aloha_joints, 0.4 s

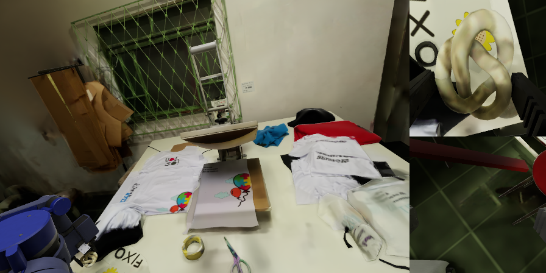R joints -94 78 99 -104 20 47 -8, 489 -414 -102, 61 1 -80, 0 -100 -1, 82. L joints -6 -50 17 -116 -87 64 98, 32 813 144, 1 0 -100, -95 -30 0, 54. Base. Head 48 31. Camera 149 40 775, 55 73 -42, 71 -66 -22
[-0.108, -0.877, 0.302, -2.019, -1.524, 1.122, 1.706, 0.65, -1.643, 1.365, 1.733, -1.813, 0.350, 0.827, -0.140, 1.00, 0.000, 0.000, 0.000, 0.837, 0.540]

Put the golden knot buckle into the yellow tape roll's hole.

[-0.155, -0.594, 0.353, -2.042, -1.459, 1.127, 1.498, 0.16, -1.643, 1.365, 1.733, -1.812, 0.350, 0.827, -0.140, 1.00, 0.000, 0.000, 0.000, 0.838, 0.540]
